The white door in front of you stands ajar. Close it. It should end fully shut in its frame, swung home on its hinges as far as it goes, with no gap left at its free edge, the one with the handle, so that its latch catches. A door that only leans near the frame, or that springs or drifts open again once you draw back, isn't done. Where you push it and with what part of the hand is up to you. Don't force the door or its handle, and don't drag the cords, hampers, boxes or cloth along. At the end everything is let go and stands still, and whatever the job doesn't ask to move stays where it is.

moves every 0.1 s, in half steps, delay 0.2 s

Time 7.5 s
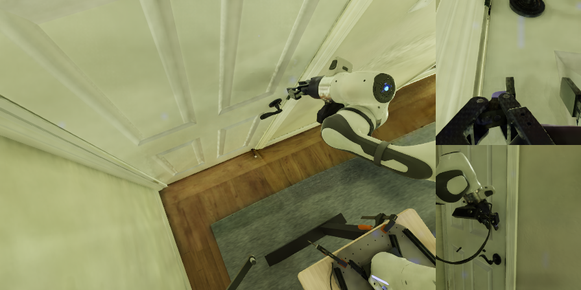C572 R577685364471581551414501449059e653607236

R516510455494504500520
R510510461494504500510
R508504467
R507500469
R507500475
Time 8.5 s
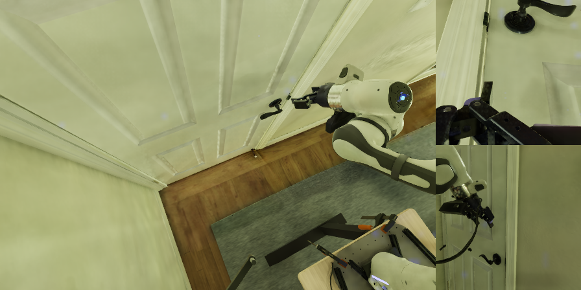C572 R580684356472582549413500450089e656601229

R497502503
R495502504
R495502504
R498502505
R498502505
R498502505
R498502505
R498502505
R498500505
R498498505
R497498503
R497498503
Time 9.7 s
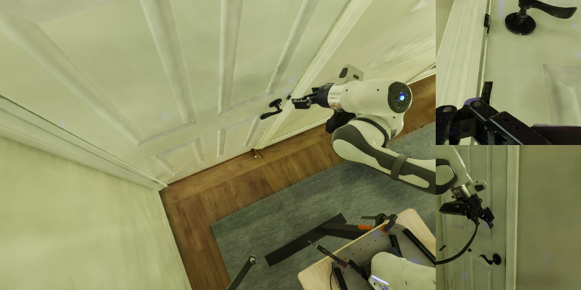C572 R580685356472582549413500450089e656601229

hold
hold
hold
hold
hold
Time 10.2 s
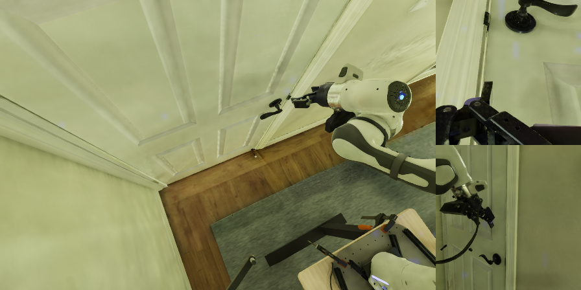C572 R580684357472582549413500450089e656601229

hold
hold
hold
hold
hold
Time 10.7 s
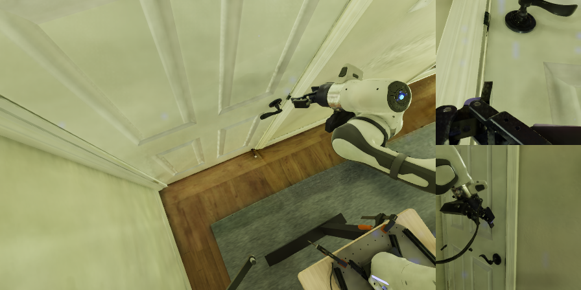C572 R580684357472582549413500450089e656601229

hold
hold
hold
hold
hold
